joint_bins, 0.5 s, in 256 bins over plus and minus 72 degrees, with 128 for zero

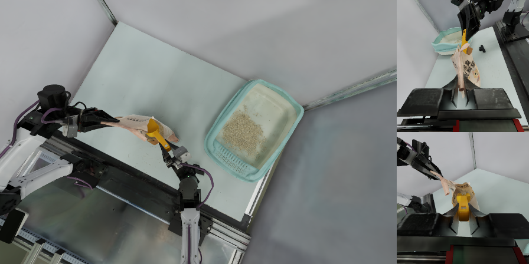R joints 27 70 31 42 -32 17, 283 -45 247, 50 87 3, 84 -48 -26, 21. L joints 2 68 52 -26 79 65, 270 158 266, 18 -98 -12, -91 -12 -39, 11. Camera 313 -176 907, 11 4 -99, 44 -90 1

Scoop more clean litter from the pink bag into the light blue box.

114 156 151 134 99 130 0 129 157 156 106 129 132 0
